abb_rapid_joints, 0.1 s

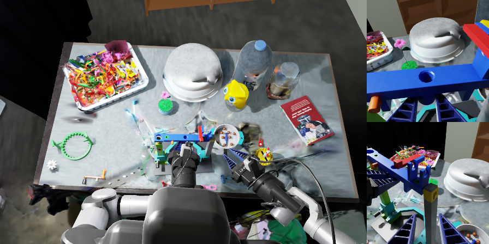R joints 1 -80 32 -121 -40 -14 -76, 380 -183 289, 69 69 -22, 70 -71 1, 31. L joints -39 13 -70 -105 -39 93 17, 430 -14 253, 95 3 -31, -2 -99 -14, 24. Camera 39 -12 1326, 40 0 -91, 5 -100 2
T_ROB_R: MoveAbsJ [0.9,-80.1,31.8,-120.5,-40.1,-14.4,-76.4], vmax, fine, tool0;
T_ROB_R: g_MoveTo 30.9;
T_ROB_L: MoveAbsJ [-39.0,13.2,-69.7,-104.8,-39.5,92.6,16.9], vmax, fine, tool0;
T_ROB_L: g_MoveTo 24.0;

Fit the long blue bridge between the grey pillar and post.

T_ROB_R: g_MoveTo 30.0;
T_ROB_L: MoveAbsJ [-38.3,13.7,-69.8,-104.8,-39.8,91.4,14.8], vmax, fine, tool0;
T_ROB_L: g_MoveTo 10.3;
